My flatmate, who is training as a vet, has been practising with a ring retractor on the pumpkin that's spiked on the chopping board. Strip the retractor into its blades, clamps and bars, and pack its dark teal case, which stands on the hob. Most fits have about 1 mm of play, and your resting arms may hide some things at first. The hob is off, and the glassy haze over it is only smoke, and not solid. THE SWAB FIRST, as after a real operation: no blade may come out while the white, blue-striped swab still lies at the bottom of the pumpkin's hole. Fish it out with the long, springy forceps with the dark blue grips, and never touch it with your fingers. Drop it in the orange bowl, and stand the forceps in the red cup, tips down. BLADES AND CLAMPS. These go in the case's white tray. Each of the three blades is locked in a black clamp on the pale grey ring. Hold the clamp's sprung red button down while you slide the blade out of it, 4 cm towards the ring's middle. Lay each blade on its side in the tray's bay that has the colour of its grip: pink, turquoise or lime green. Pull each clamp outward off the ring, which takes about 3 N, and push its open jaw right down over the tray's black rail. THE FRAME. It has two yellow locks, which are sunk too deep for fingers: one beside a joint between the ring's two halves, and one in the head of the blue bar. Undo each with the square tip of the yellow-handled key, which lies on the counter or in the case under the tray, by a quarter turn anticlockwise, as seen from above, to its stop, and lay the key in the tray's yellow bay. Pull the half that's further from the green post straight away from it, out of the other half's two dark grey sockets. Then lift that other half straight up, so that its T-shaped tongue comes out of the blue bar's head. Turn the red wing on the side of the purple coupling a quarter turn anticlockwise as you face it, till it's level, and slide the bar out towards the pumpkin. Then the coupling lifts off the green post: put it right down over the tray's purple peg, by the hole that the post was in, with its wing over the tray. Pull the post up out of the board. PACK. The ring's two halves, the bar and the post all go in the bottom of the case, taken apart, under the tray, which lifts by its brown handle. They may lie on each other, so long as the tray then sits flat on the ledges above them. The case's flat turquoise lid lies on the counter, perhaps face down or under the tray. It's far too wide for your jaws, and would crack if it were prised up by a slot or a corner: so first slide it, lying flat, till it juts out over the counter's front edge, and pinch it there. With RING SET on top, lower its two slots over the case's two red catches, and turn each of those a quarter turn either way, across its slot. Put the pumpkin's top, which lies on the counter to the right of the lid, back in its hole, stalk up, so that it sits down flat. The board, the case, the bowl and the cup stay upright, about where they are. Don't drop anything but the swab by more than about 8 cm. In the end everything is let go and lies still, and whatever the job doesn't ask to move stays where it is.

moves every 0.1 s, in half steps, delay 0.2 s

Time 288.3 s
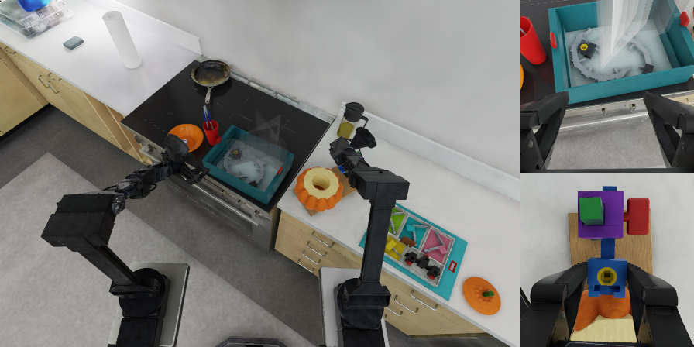C560 R594741401543588519543498410038 L452712386556559558572499431078

R462494480495500508490
R448494477
R438494472
R434494472
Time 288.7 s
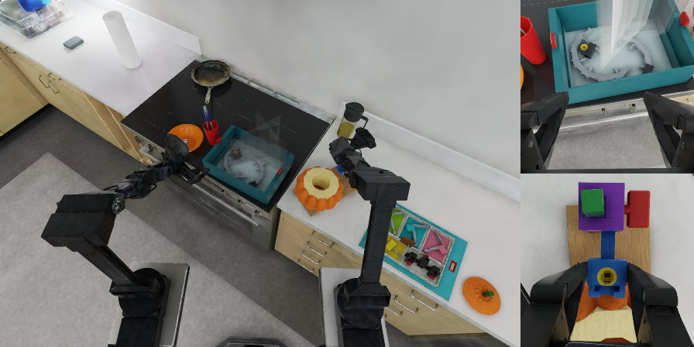C560 R591741399540590517543498410038 L452712386556559558572499431078

R439492474
R443492475
R458474484496484501490
R470458494491468505490
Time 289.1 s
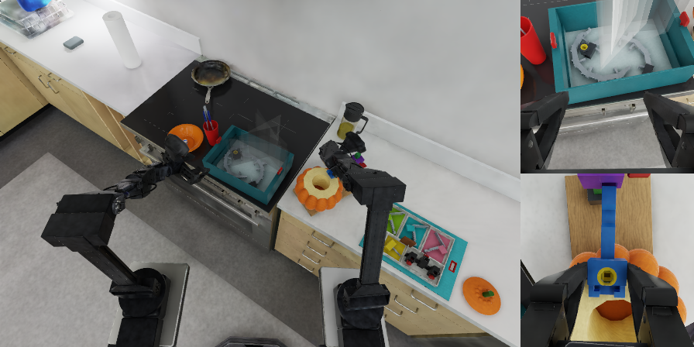C560 R581741394539591516542497409038 L452712386556559558572499431078

R475454503489462506490
R472460504490462508490
R466466511492460507490
R459466516494460507490
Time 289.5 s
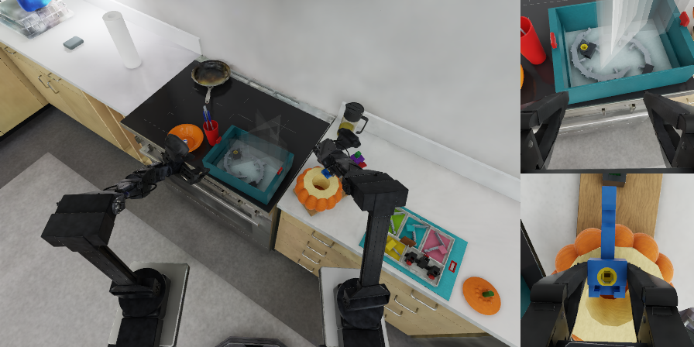C560 R575736393534593517559493420038 L452712386556559558572499431078

R450468521497460508490
R445472523498458507490
R437474526498458507490
R432476528501458508490
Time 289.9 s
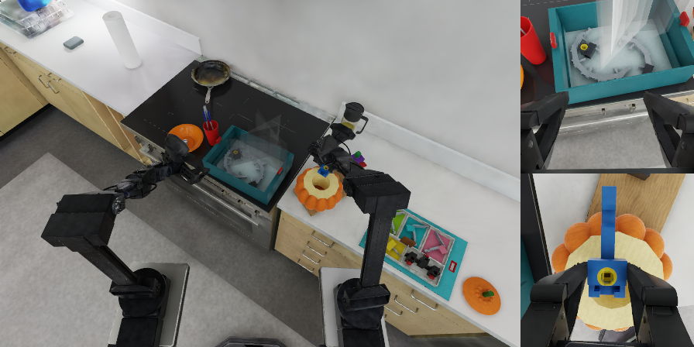C560 R569733394526595518577491437038 L452712386556559558572499431078

R429480527501456508490
R426486526500456506490
R425494527500456506490
R422500525500456506490
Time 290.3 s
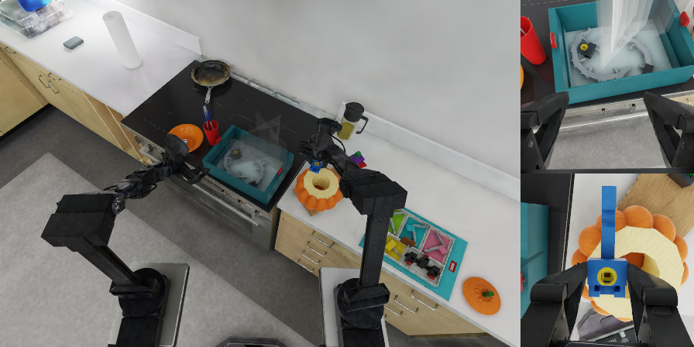C560 R558730397517596522592493461038 L452712386556559558572499431078

R419502524500458506490
R417502525500458506490
R416504526502456506490
R413506525503456507490
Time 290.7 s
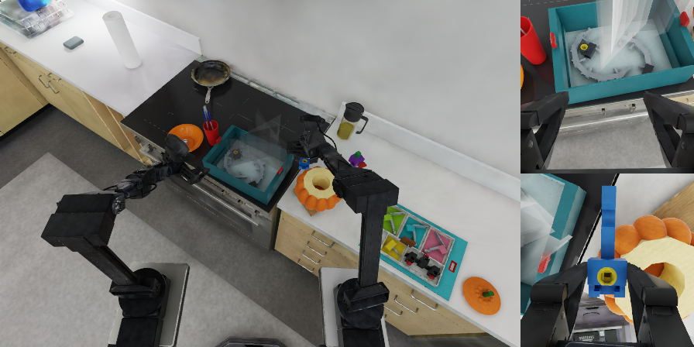C560 R546730401508597524599495487038 L452712386556559558572499431078

R411506525505456507490
R409506526505458507490
R407506527505456509490
R407506527507456508490
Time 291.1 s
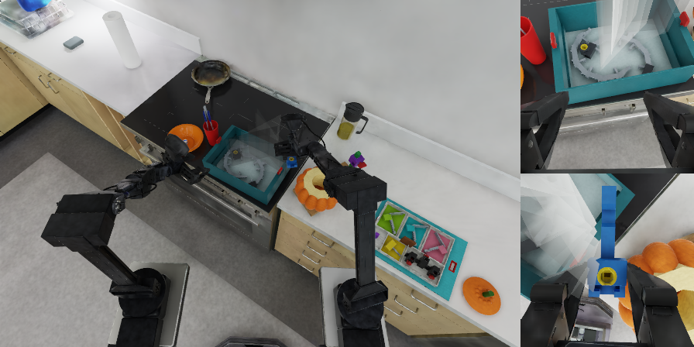C560 R534732404500597526599497511038 L452712386556559558572499431078

R405508525507458508490
R405506525509458507490
R403506526510458509490
R403506526512458510490
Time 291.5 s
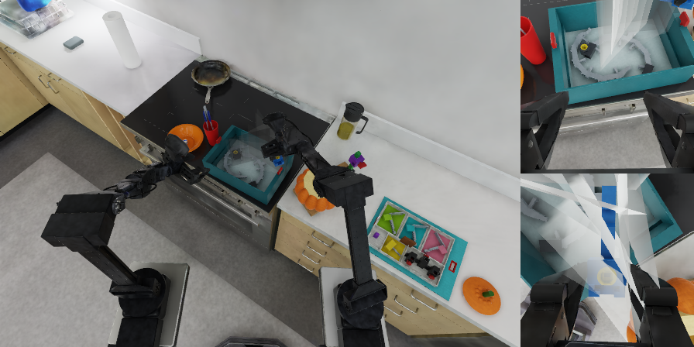C560 R517734408489596527592499540038 L452712386556559558572499431078

R434502517509474507490
R436500518509476507490
R437498520511474507490
R434498519512474508490
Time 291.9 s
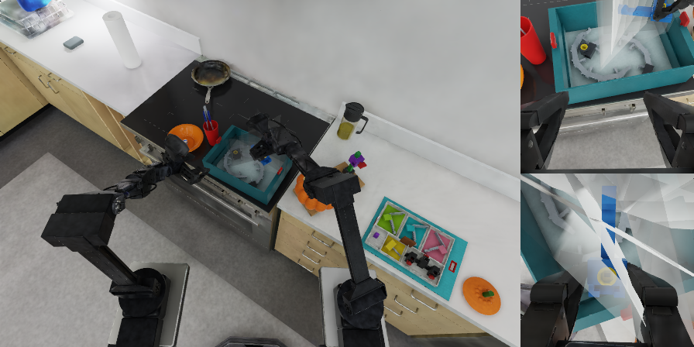C560 R505737411480594528581500559038 L452712386556559558572499431078

R450496510507484506490
R460502509507488506490
R468504510507490506490
R468508510507490506490
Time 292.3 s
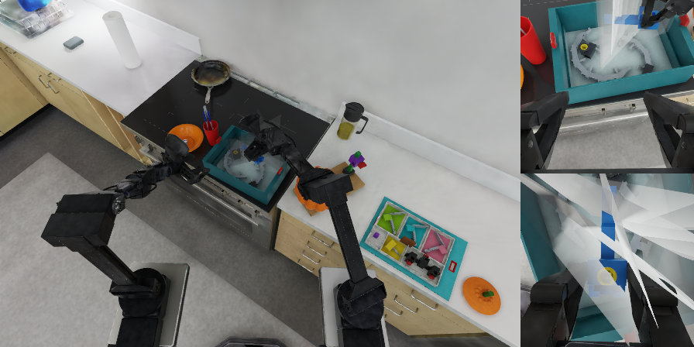C560 R497738412475593529573499568038 L452712386556559558572499431078

R468504510507492506490
R469502510506492504490
R469500508506492504490
R471500507506492504490
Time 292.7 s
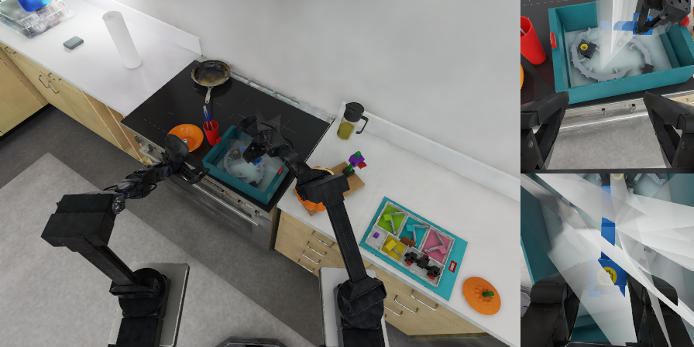C560 R495741413473592529570498571038 L452712386556559558572499431078

R471500507504492505490
R475496507504494505490
R479492506504496505490
R481488505504498505490
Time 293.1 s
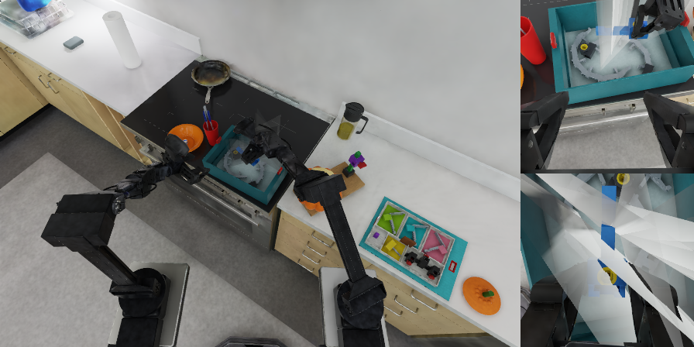C560 R493743414472591529567498574038 L452712386556559558572499431078

R482488505504498505490
R482488505
R484488502
R488490502
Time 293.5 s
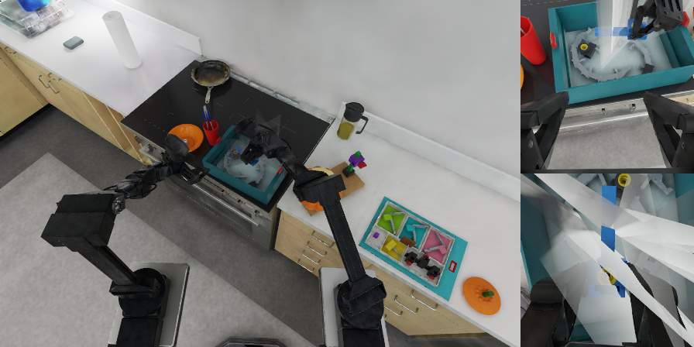C560 R492744414471591529567498574038 L452712386556559558572499431078

R491492504
R495492504
hold
hold
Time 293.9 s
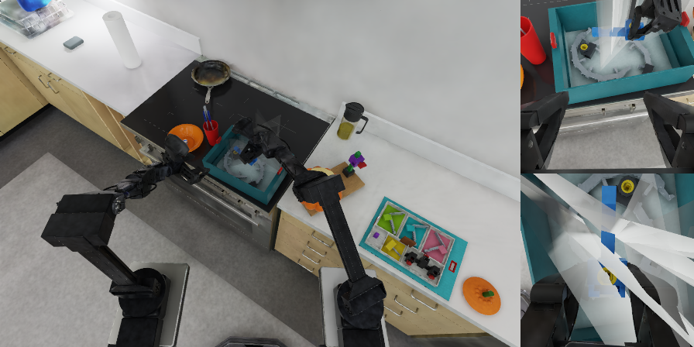C560 R490743414469590530566498575038 L452712386556559558572499431078

hold
R500524500499500498490
R498548501499498496490
R499568498
R500574496
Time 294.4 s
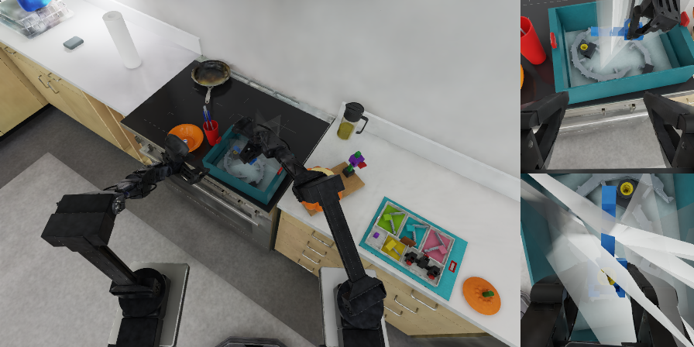C560 R490744414469590530566498575038 L452712386556559558572499431078

R499548496
R499544498
R500542500
R501548497
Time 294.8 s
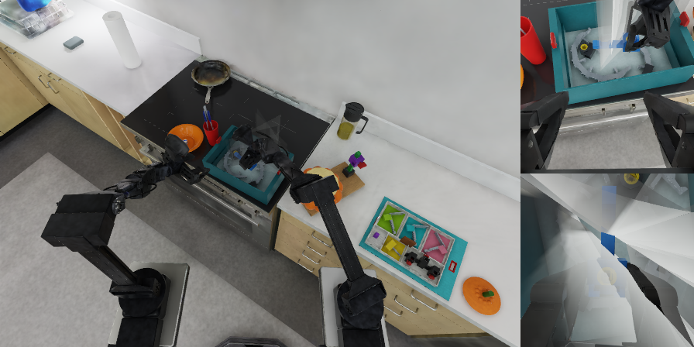C560 R490753414470591529566497575038 L452712386556559558572499431078

R499532498
R501526497
R501526497
R499526498
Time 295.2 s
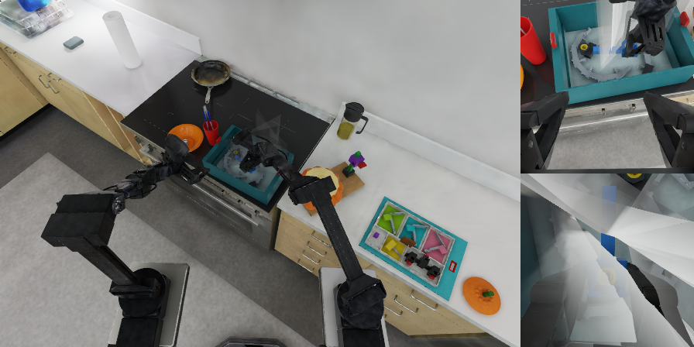C560 R490760414470591529566497575038 L452712386556559558572499431078

R501524497
R501522497
R501522497
R501524497
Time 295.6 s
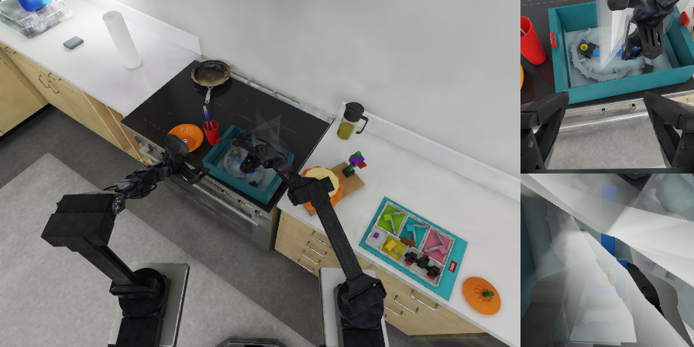C560 R490763414470591529566497575038 L452712386556559558572499431078

R499518498
R499510498
R501506497
R501506497
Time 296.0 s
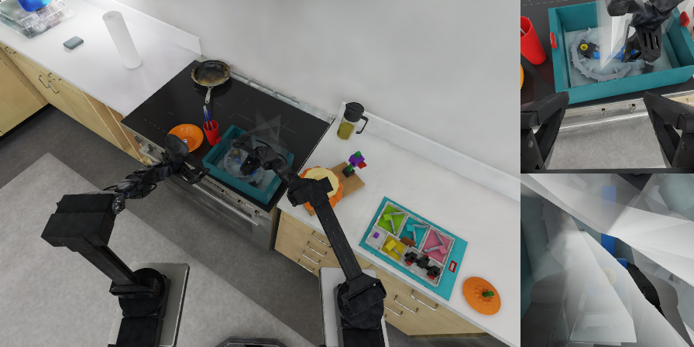C560 R490766414470591529566497575038 L452712386556559558572499431078

R501506497
R501506497
R501504497
R501504497
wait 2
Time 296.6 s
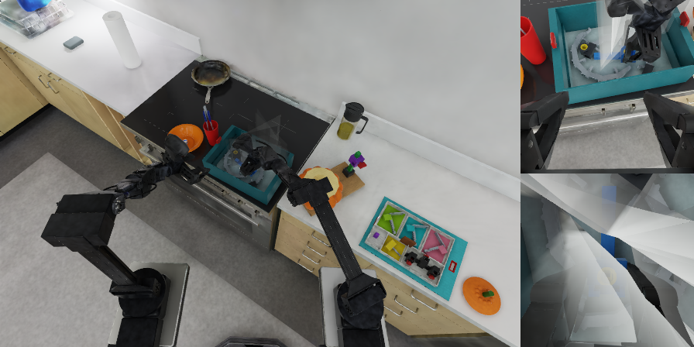C560 R490766414470591529566497575038 L452712386556559558572499431078

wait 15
R500502500499500498514
R501502502500500500510
R499498503500500500509
R500496504
R500498504
hold
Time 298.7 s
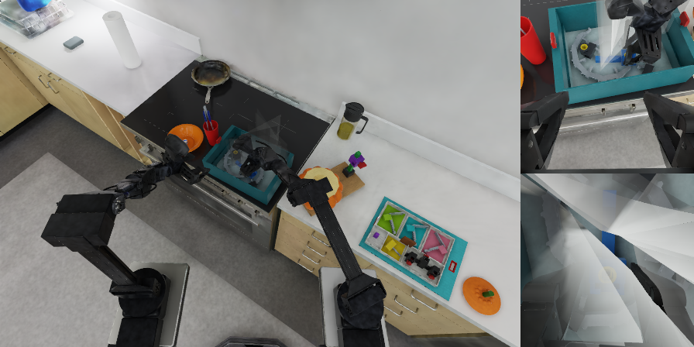C560 R490767414471591528565497576047 L452712386556559558572499431078

R501452502
R500410500
R503372503
R503356503
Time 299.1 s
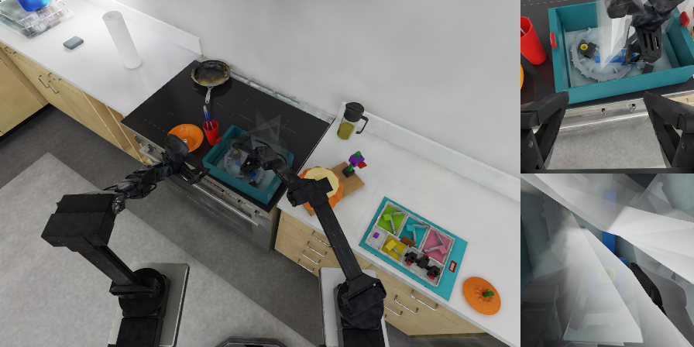C560 R490764414471592528565498576047 L452712386556559558572499431078

R540378498499504498500
R574402493495506498500
R594432494494508496500
R605450501494510496500
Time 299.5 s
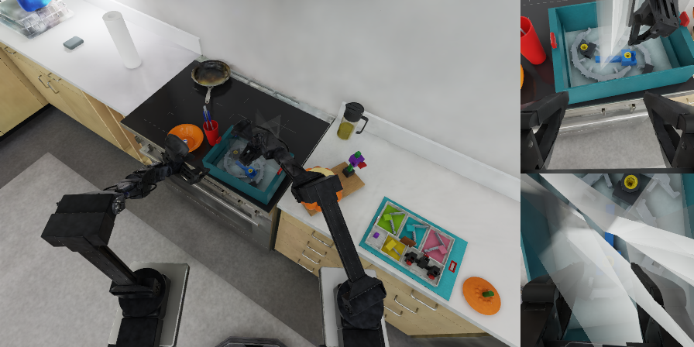C560 R491744413471592528565498576047 L452712386556559558572499431078

R597462497495508498500
R590464494497506497500
R586466491497506497500
R589468492497508499500
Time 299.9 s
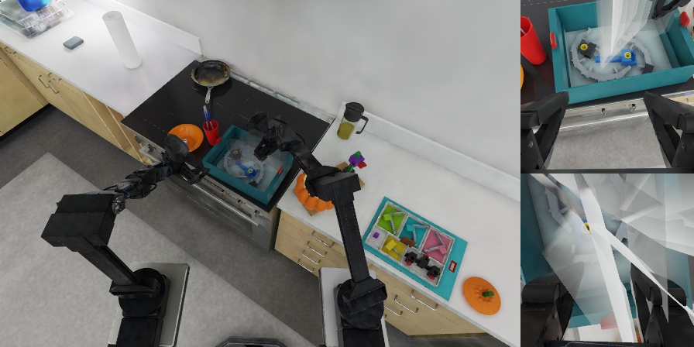C560 R507737413474593526568499573047 L452712386556559558572499431078

R589470492496508500506
R593472492497510499506
R590472489497510499500
R588476490497508499500
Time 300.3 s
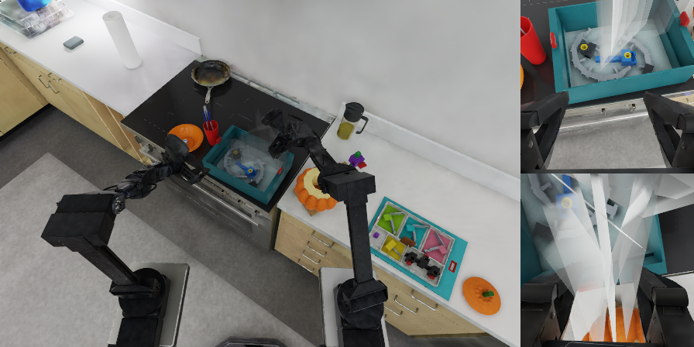C560 R521732412476594525571499570050 L452712386556559558572499431078

R588476490498508501500
R592480489498510501500
R592480489498510501500
R592480489497510499500
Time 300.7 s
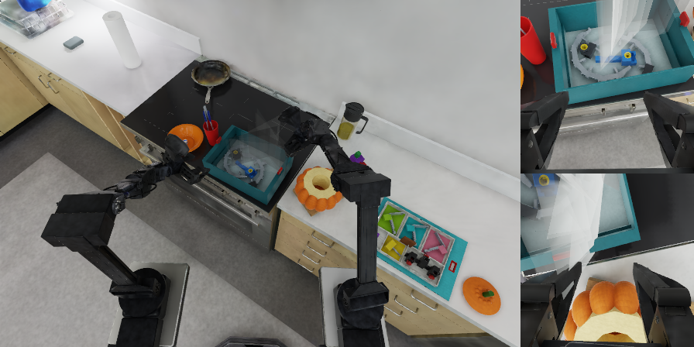C560 R536729411478594525574499567052 L452712386556559558572499431078

R589484486497510499500
R589484487498510501505
R591486487498510501505
R593488486500512500500
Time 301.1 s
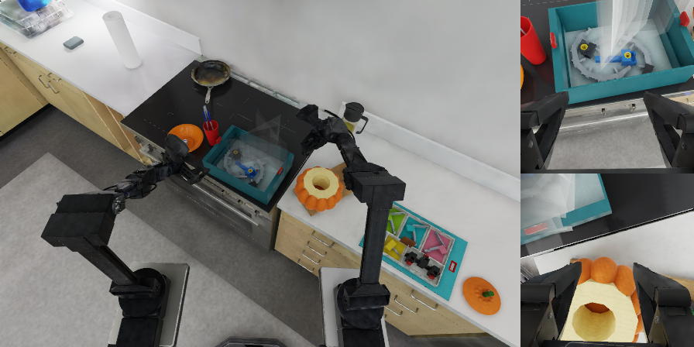C560 R551726410480595526578499563053 L452712386556559558572499431078

R591490485500512500500
R589490486500512500500
R587490488500510500500
R589492486500510500500
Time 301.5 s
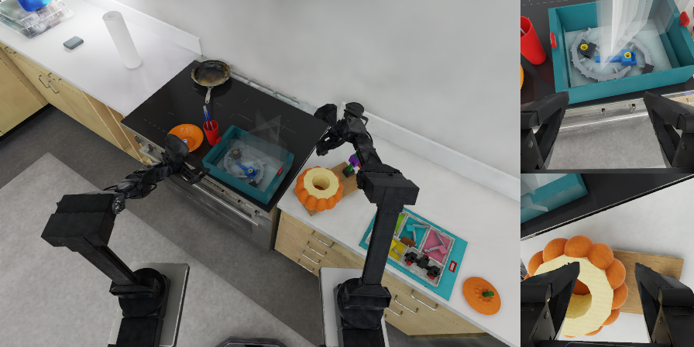C560 R566724409482594527582499558056 L452712386556559558572499431078

R589496486500512500500
R589494486501512502500
R591496485501510502505
R585496487502510499505
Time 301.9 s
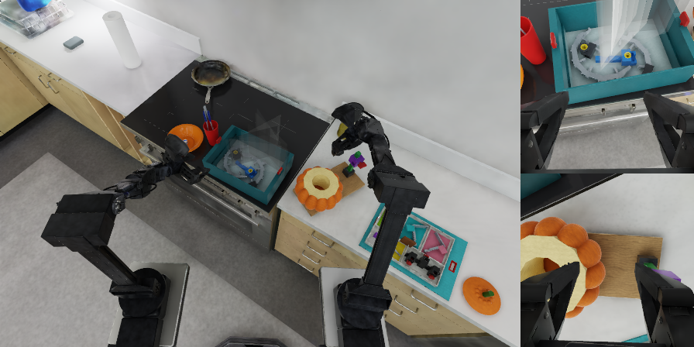C560 R580724408484594529585498553056 L452712386556559558572499431078

R576498491502510499500
R561498496502508499500
R545510500
R532520501
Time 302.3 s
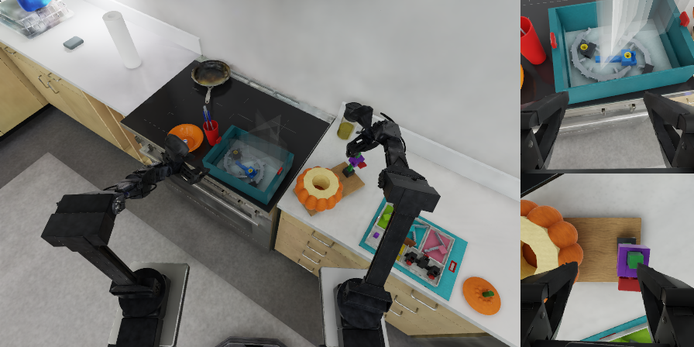C560 R593723406486594530587498549060 L452712386556559558572499431078

R524526502
R522524502501504502500
R520520501
R522518500
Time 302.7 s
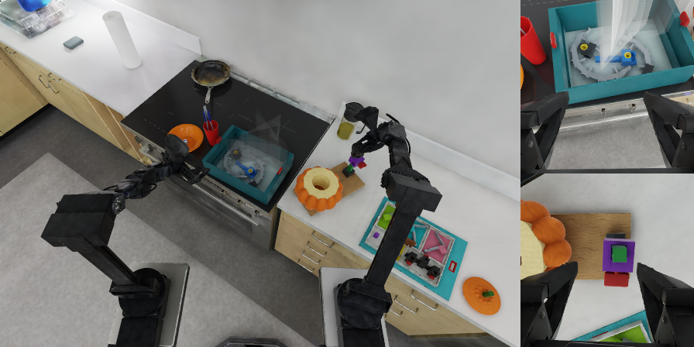C560 R598725407487594531588497547060 L452712386556559558572499431078

R519520499
R520520501
R518514502
R515510499
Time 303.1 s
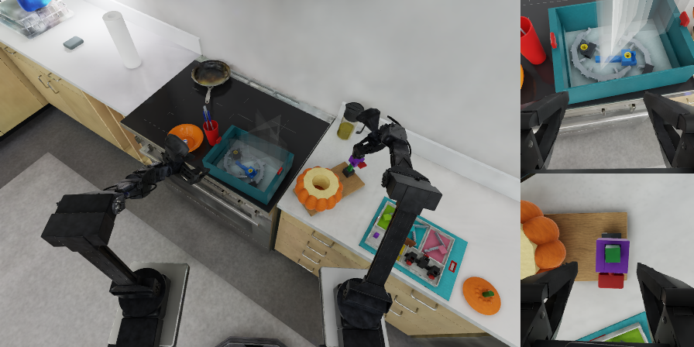C560 R600728408487594532588497546060 L452712386556559558572499431078

R510506498
R509506496
R507506497
R507506497
R507504497
R506504498
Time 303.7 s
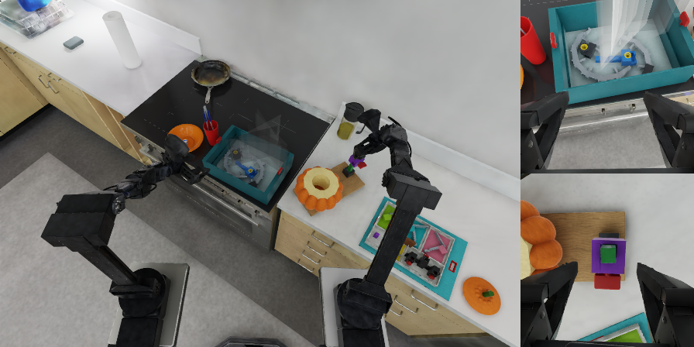C560 R601729408486594532589497546060 L452712386556559558572499431078

hold
hold
hold
hold
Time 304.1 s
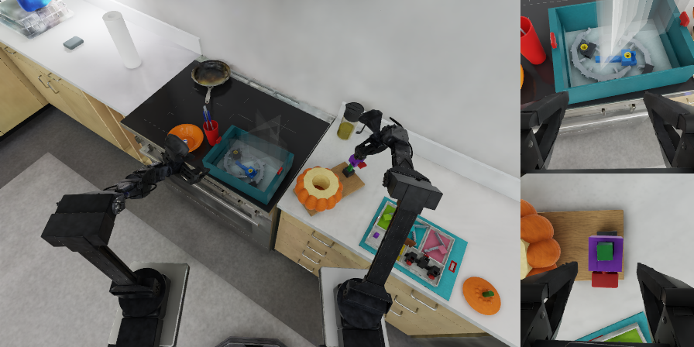C560 R602729408486594532589497546060 L452712386556559558572499431078

R494516502500502500500
R493530505
R493532503501502502500
R490530502
R489528500
R489528498
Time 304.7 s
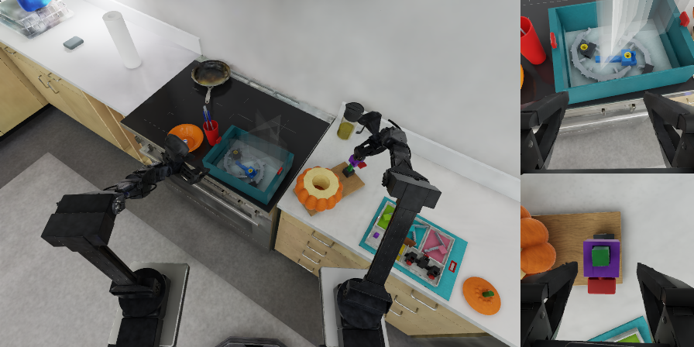C560 R603733409487593533590497544060 L452712386556559558572499431078

R487524501
R487522501
R486518503
R489514504
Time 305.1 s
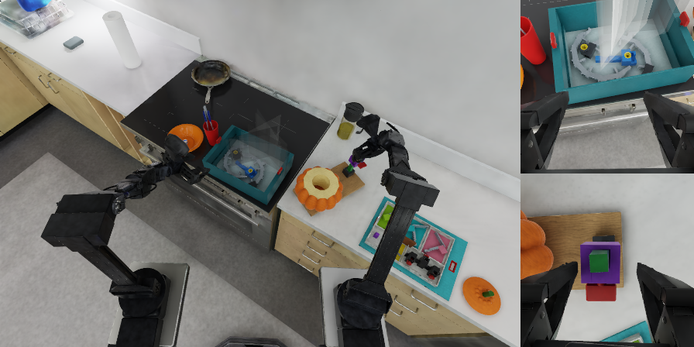C560 R603737409487594533590497544060 L452712386556559558572499431078

R491508504
R491502504
R491498504
R491498504
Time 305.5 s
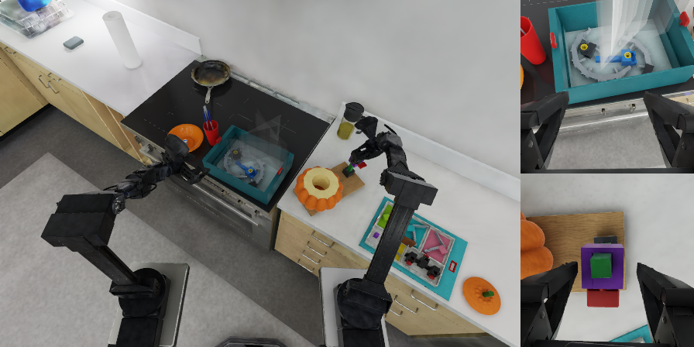C560 R602739409486594532590498544060 L452712386556559558572499431078

R491498504
R491498504
R493498503
R496500501
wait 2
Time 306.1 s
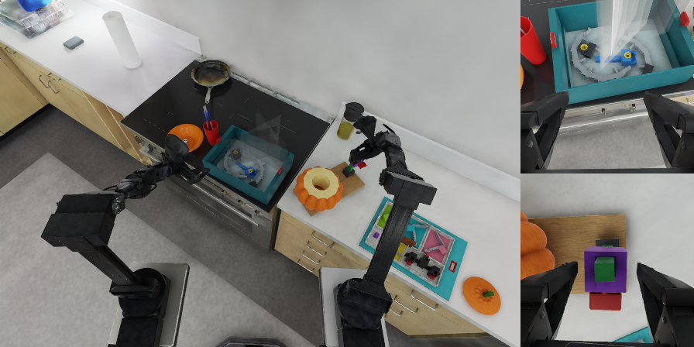C560 R601739410486594532590498544060 L452712386556559558572499431078

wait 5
R502500499500500500495
R502500499500500500495
R502500499500500500495
R502500499500500500495
R502500499500500500495
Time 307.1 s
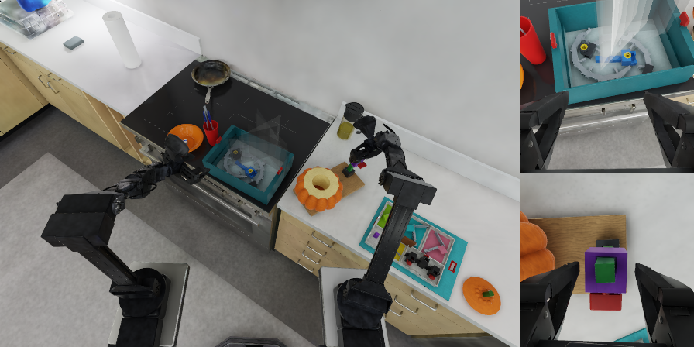C560 R601739410486594532590498545056 L452712386556559558572499431078

R502500499500500500495
R500500500500500500495
R500500500500500500495
R500500500500500500495
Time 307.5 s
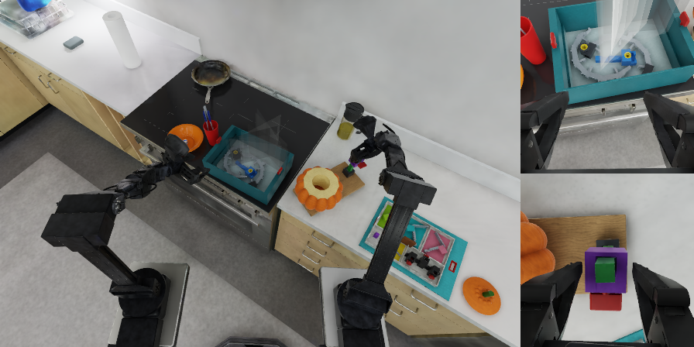C560 R601739410486594532589498545050 L452712386556559558572499431078

R500500500500500500495
R500500500500500500495
R500500500500500500495
R500500500500500500495
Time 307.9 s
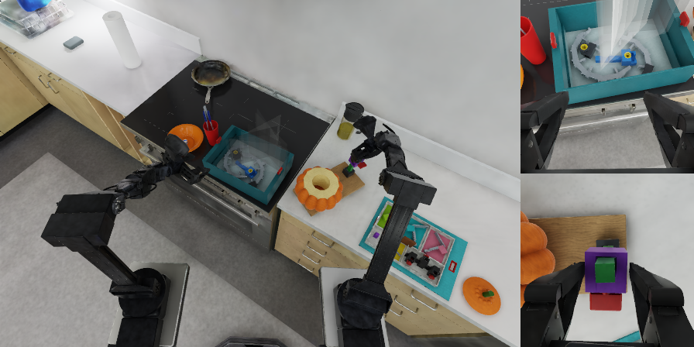C560 R601739410486594532589498545044 L452712386556559558572499431078

R500498500500500500495
R500500500500500500495
R500500500500500500495
R500500500500500500495
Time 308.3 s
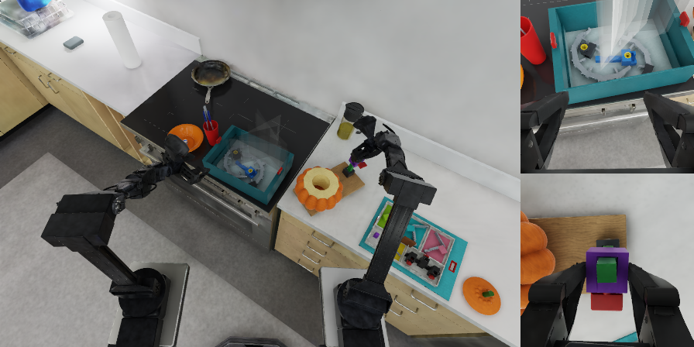C560 R601739410486594532589498545040 L452712386556559558572499431078

R500488500500500500508
R501476497
R502460499
R501440504
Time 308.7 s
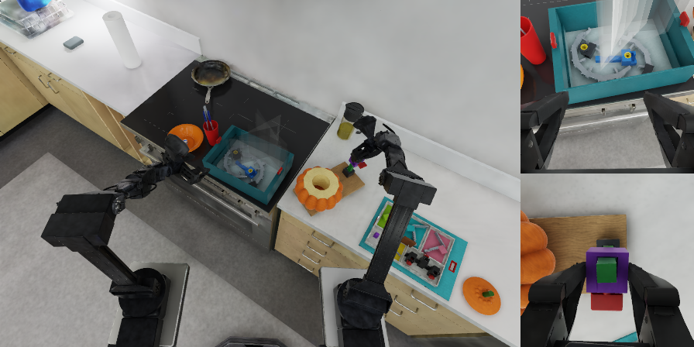C560 R601739410486594532589498545040 L452712386556559558572499431078

R504424505
R503416507506502498500
R503418507506502498500
R505420507
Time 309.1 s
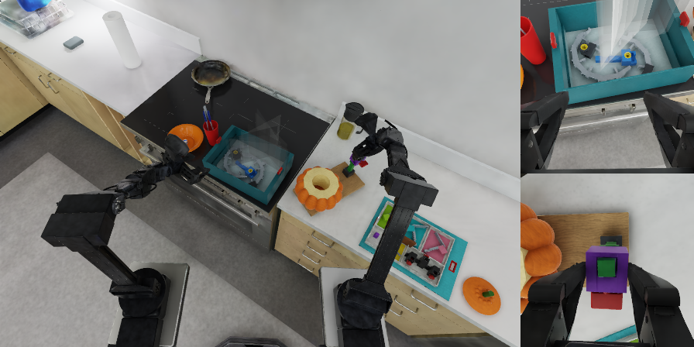C560 R600733409485594530589499546040 L452712386556559558572499431078

R505440507
R502462506
R502476506
R504478505
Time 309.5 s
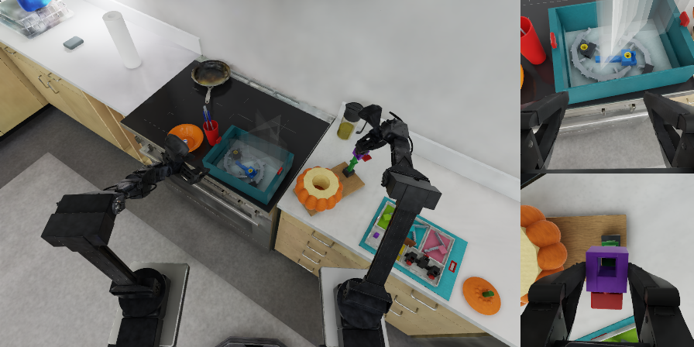C560 R600725409485594531589499546040 L452712386556559558572499431078

R504478505
R504478505
R502482506
R501490502
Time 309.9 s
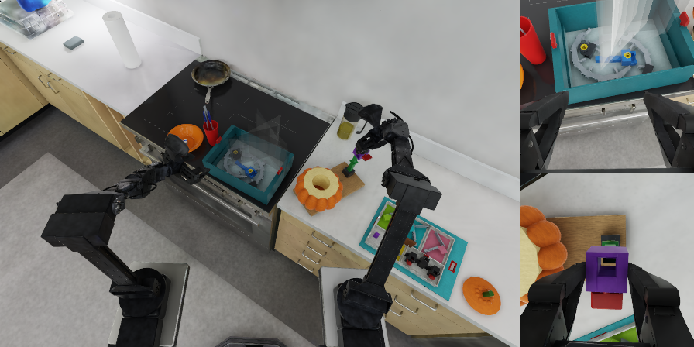C560 R601723409486594531589498545040 L452712386556559558572499431078

R501494502
R500498500
hold
hold
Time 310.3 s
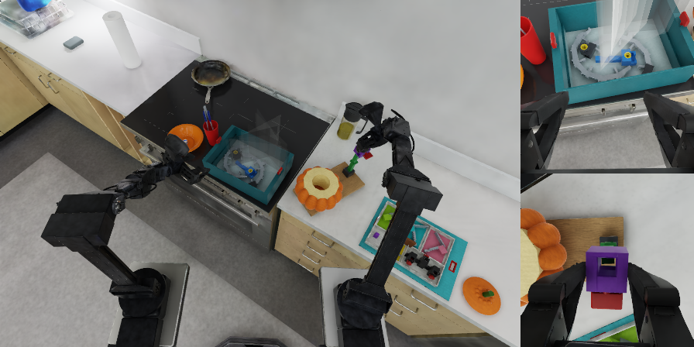C560 R601722410486594532589498545040 L452712386556559558572499431078

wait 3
R505514473498492501490
R512524446496484500490
R517534425494482500490
R521538419494482502490
R517542416494482502490
